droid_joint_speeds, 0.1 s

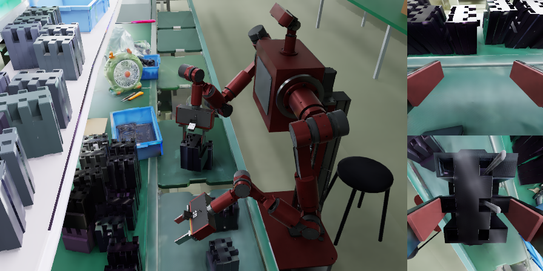R joints 146 -119 -106 -81 7 131 -29, 382 23 263, 9 19 -98, 92 -40 1, 77. L joints -76 -87 111 -137 18 74 -16, 469 420 144, 78 -1 -63, -2 -100 -1, 91. Camera 473 1313 1171, -9 -82 -56, -99 10 0

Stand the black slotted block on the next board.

[-0.25, -0.18, -0.35, 0.42, 0.13, -0.49, -0.26, 0.60, 0.00, 0.00, 0.00, 0.00, 0.00, 0.00, 0.00, 0.01]
